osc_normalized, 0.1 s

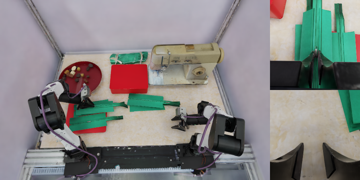R 143 -207 40, 13 89 -45, 99 -14 2, 41. L 269 260 79, 6 -84 -54, -99 -10 5, 8. Camera -168 6 954, 51 0 -86, -4 -100 -2

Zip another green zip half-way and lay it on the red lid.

[0.000, 0.000, 0.000, 0.000, 0.000, 0.000, 0.05, 0.012, 0.041, -0.030, 0.001, -0.001, 0.006, 1.00]
